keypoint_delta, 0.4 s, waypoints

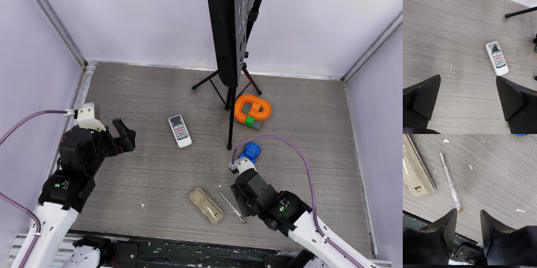R 149 793 113, -17 92 37, 90 -1 44, 37. L -244 675 291, 9 48 87, 97 -26 4, 87. Camera 892, 1 92 40, 100 -1 0

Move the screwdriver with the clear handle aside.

R473530500502506466482507481
